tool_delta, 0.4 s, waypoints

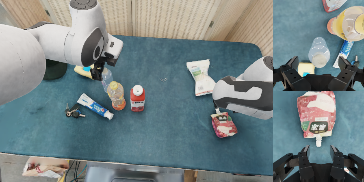R 390 739 271, -1 100 -1, -100 -1 -8, 45. L -134 636 391, 0 100 0, -30 0 -95, 85. Camera 813, 0 91 42, 100 0 0

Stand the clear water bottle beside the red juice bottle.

R499499503500499501500 L500502498500500500500
